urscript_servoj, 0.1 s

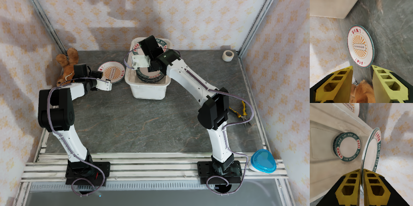R joints 40 120 121 -47 22 -70, 467 7 261, 73 13 -67, 66 12 75, 5. L joints 8 107 60 5 18 105, 484 293 85, 72 -25 -65, -62 18 -76, 37. Camera -170 -5 946, 50 0 -87, -1 -100 0
servoj([0.6902, 2.0938, 2.1195, -0.8143, 0.3832, -1.2253]) # right
rq_move(242) # right
servoj([0.1375, 1.8755, 1.0481, 0.0887, 0.3181, 1.8377]) # left
rq_move(155) # left

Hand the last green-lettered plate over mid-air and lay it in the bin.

servoj([0.6900, 2.0875, 2.1093, -0.8157, 0.3841, -1.2333]) # right
rq_move(255) # right
servoj([0.1339, 1.8846, 1.0317, 0.0231, 0.2615, 1.8658]) # left
rq_move(158) # left
